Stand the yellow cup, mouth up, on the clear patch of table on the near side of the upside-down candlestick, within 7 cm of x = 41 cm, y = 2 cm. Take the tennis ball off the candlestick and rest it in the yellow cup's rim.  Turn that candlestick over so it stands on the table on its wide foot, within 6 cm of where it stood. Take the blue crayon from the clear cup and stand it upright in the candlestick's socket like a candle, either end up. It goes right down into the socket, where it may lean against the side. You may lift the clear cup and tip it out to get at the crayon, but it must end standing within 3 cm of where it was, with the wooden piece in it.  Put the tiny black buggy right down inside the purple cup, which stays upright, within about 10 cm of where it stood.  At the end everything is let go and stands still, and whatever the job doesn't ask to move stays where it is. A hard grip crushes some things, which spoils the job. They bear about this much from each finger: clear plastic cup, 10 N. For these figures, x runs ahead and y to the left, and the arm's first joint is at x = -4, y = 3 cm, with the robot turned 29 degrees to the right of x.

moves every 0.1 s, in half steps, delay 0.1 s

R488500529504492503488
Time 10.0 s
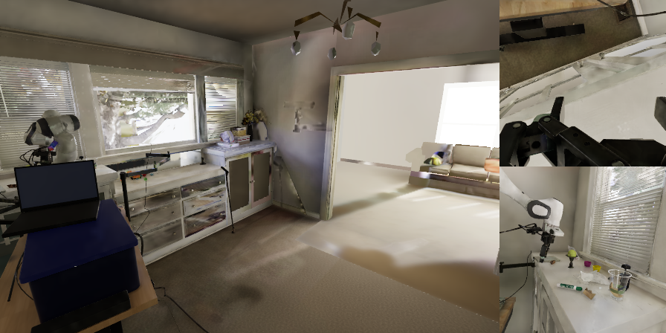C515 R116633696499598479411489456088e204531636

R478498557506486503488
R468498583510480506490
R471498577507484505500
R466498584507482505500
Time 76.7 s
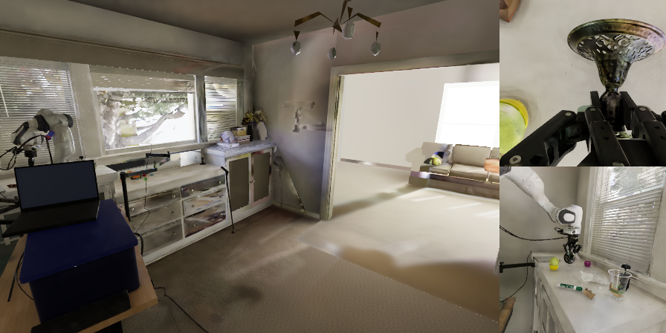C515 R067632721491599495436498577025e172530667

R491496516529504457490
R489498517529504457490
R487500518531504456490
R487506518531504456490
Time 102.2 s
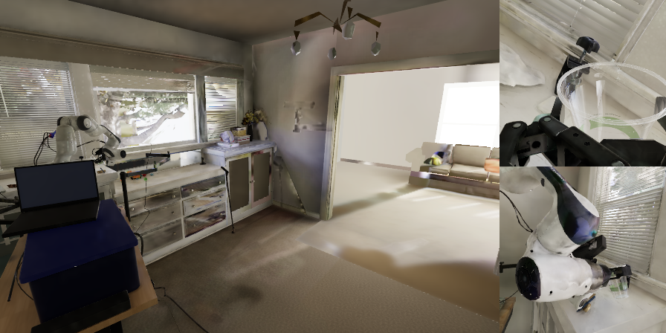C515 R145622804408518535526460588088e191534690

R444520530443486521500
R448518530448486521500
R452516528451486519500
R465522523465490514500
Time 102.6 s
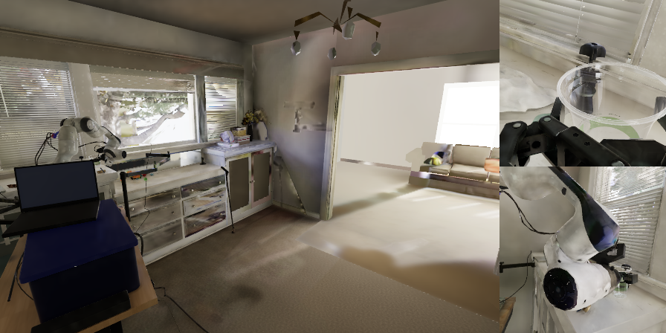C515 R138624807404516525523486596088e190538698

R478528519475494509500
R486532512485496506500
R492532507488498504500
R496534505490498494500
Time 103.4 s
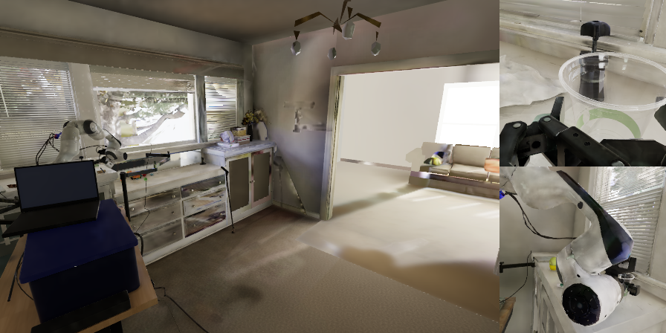C515 R135633809404521518518498598088e189543705

R500520504491504482500
R502520504491504480500
R502518504490504478500
R503516501490504478500
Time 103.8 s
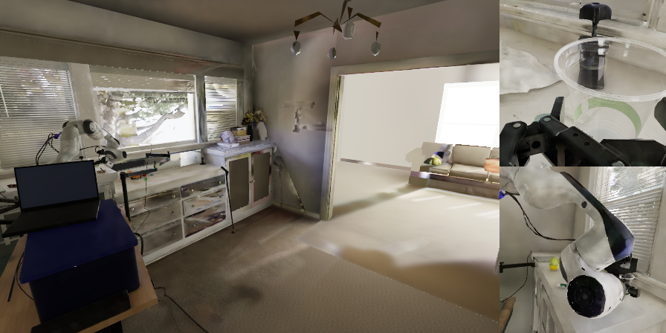C515 R135637810406529517518498598088e188542705

R502508499491504484500
R502500499494504489500
R504498498494504494500
R504498500495506496500
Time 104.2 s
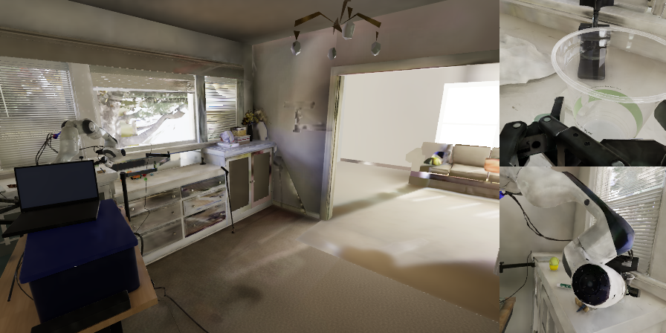C515 R135639810408536517517498598088e187542704

R504498500495506498500
R502496499495504498500
R501496497
R500496496
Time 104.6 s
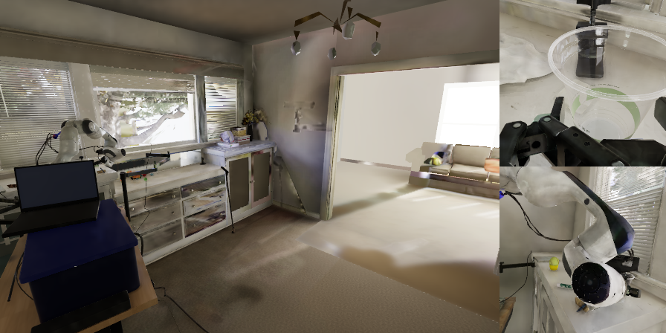C515 R135639810409537517518500598088e187542704

R498498496
R499500494
R499502494
R499502494
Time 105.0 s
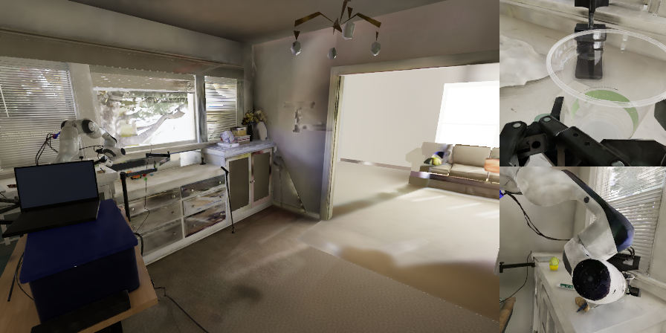C515 R135638810409538518519500598088e186541703

R500502496
hold
hold
hold
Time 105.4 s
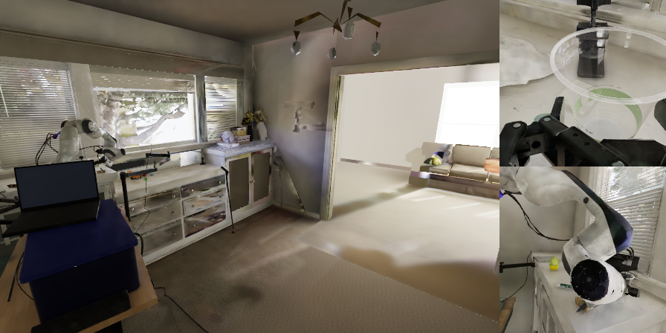C515 R135638810409538517519501598088e187541703

hold
R529492496504498498500
R558486489504494498500
R583480485506492499500
R577478486505494502500
R574472485512482501500
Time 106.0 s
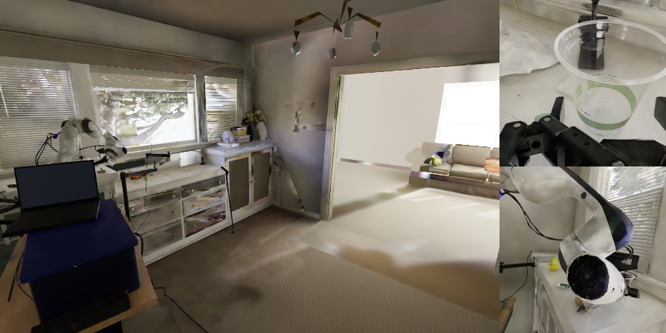C515 R142638809410540516517499598088e188540702

R566472483520468499500
R555472488525458496500
R547472499527452495500
R540478506527450492500
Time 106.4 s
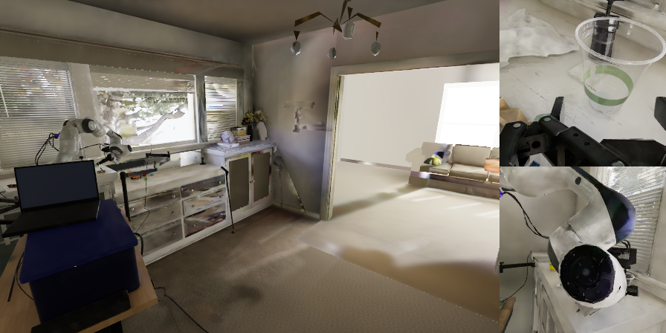C515 R151633805410542508504490599088e191540701

R535486511527448492500
R532494512527448492500
R531500511526448493500
R532504508526448493500
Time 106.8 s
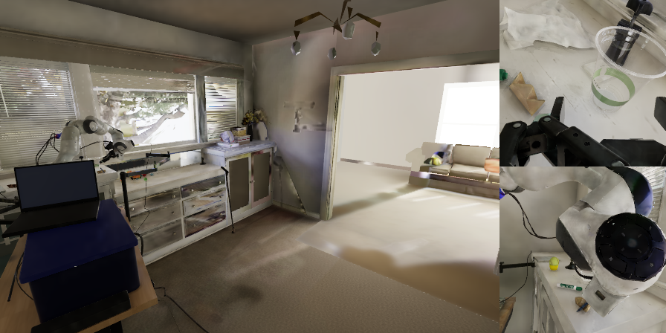C515 R155629804413548494480477595088e193542704

R531506506526446493500
R527508504526446493500
R525508500525446491500
R521510498525446491500
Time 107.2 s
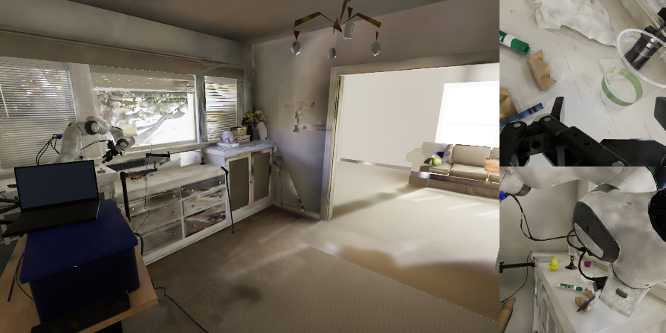C515 R159628803419555480457467584088e193545708

R516512496525446491500
R513512495523446492500
R513512495523446492500
R512514493523446492500
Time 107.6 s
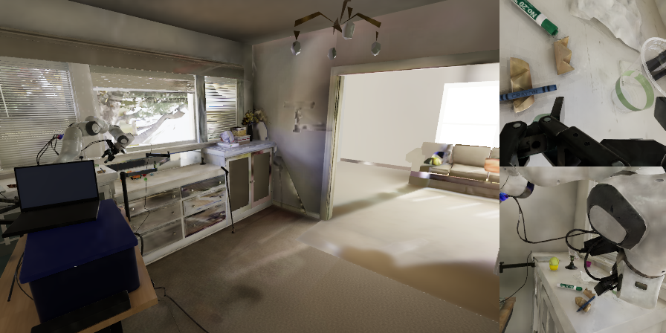C515 R161628801429564470436460566088e192546710

R512514493523446492500
R514512492523446492500
R513512491522446490500
R515510490522446490500
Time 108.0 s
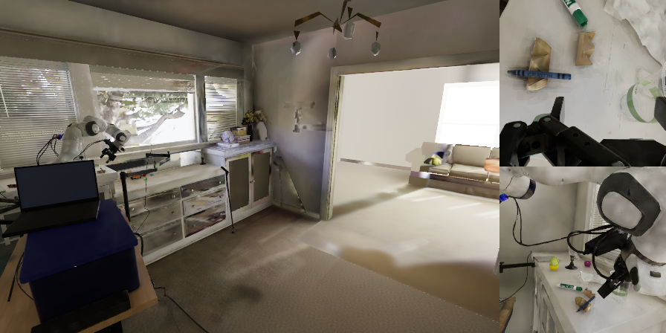C515 R163629799442573464420457542088e190546710

R514508488524446489500
R513506486525448491500
R513504486527448490500
R513504486527448490500
